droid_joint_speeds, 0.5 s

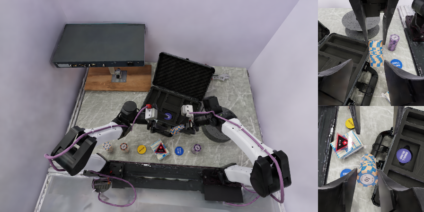R joints 23 78 50 -31 -55 -51, 215 -76 154, -6 87 -49, 100 5 -4, 39. L joints -32 83 30 43 56 10, 228 6 172, 4 -99 -9, -100 -4 -3, 61. Camera -86 30 956, 46 1 -89, 6 -100 2

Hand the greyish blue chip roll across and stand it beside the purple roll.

[-0.24, -0.10, 0.33, -1.38, 0.73, -1.03, 0.72, -0.01, 0.01, 0.01, 0.01, -0.01, 0.00, 0.29]
